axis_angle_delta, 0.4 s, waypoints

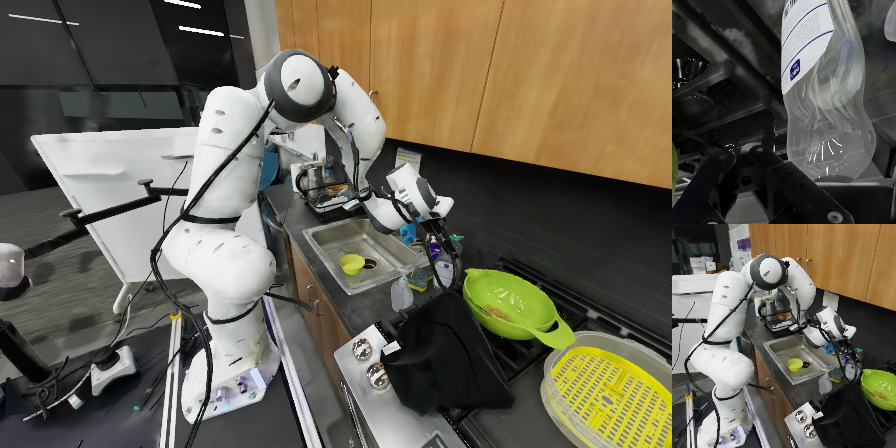R 672 -37 296, 48 -35 -81, 59 81 0, 70. Camera 38 -426 760, 40 78 -47, 88 -48 -4

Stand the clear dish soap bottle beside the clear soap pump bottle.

position: -0.1 0.0 0.0; rotation: -0.31 -0.26 -0.91 0.1; gripper: 3.0
